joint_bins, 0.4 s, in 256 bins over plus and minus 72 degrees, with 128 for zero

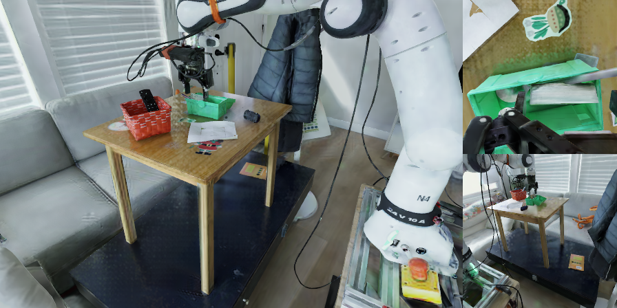R joints -9 32 7 -72 -4 103 95, 714 -54 68, 0 0 -100, 99 -12 0, 87. Camera 142 670 369, 43 -74 -52, -86 -51 0

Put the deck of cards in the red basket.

128 128 128 128 128 128 128 255
